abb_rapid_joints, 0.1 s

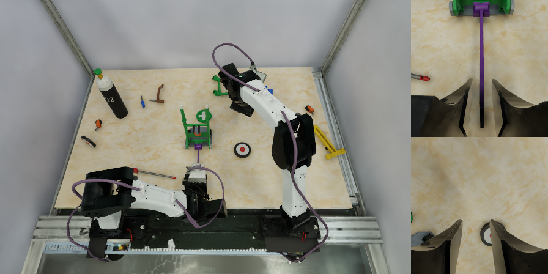R joints 28 116 106 -65 31 54, 415 -169 133, 41 -35 -84, -55 -83 8, 36. L joints -86 102 49 -26 -70 -78, 171 20 52, 93 0 -36, 0 -100 0, 26. Camera -158 -46 946, 49 4 -87, 1 -100 -4
T_ROB_R: MoveAbsJ [27.8,116.3,105.7,-64.5,31.0,54.2], vmax, fine, tool0;
T_ROB_R: g_MoveTo 36.4;
T_ROB_L: MoveAbsJ [-85.8,102.2,49.1,-25.8,-69.6,-77.6], vmax, fine, tool0;
T_ROB_L: g_MoveTo 25.6;

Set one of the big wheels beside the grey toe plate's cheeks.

T_ROB_R: g_MoveTo 36.6;
T_ROB_L: MoveAbsJ [-87.3,101.3,53.1,-35.6,-70.7,-82.1], vmax, fine, tool0;
T_ROB_L: g_MoveTo 26.0;
